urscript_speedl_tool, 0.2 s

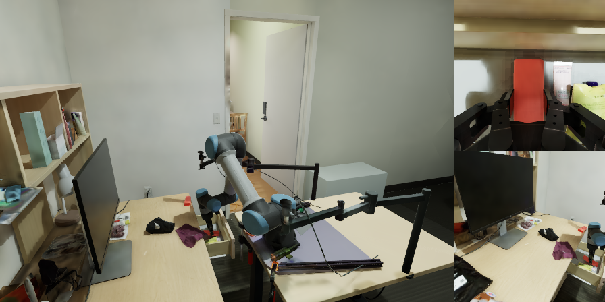R -104 987 1408, 19 98 3, 26 -2 -96, 37. Camera 813, 0 30 95, 100 0 0

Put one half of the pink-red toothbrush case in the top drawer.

speedl(in_tool([0.004, 0.000, -0.021, 0.00, -0.02, 0.00]), a=5)
rq_move(109)
